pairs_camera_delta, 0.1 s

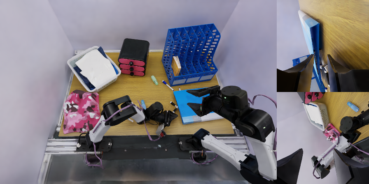R 232 25 670, -38 -35 85, 16 89 44, 60. L 232 164 977, 90 34 26, -40 44 81, 26. Camera 962, 0 -49 -87

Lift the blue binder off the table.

R: position x=+0 y=+0 z=+0 grip=+1 | L: position x=+28 y=-2 z=-10 rotation rx=+1.4 ry=+2.4 rz=-0.3 grip=+1
